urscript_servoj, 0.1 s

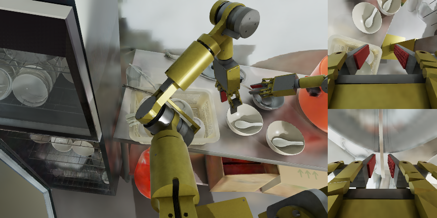R joints -67 83 -118 87 30 -63 -37, 649 -219 79, 48 49 -72, -84 51 -21, 28. L joints -154 -99 137 -75 -66 110 13, 441 75 294, -19 -32 -93, -97 -11 24, 57. Camera 38 465 939, 53 -20 -82, -20 -97 10
servoj([-1.1673, 1.4541, -2.0595, 1.5256, 0.5216, -1.0988, -0.6394]) # right
rq_move(168) # right
servoj([-2.6818, -1.7265, 2.3851, -1.3072, -1.1477, 1.9132, 0.2226]) # left
rq_move(81) # left

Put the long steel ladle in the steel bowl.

servoj([-1.1678, 1.4509, -2.0573, 1.5371, 0.5225, -1.1085, -0.6364]) # right
rq_move(166) # right
servoj([-2.6808, -1.7305, 2.3870, -1.3101, -1.1458, 1.9108, 0.2241]) # left
rq_move(75) # left
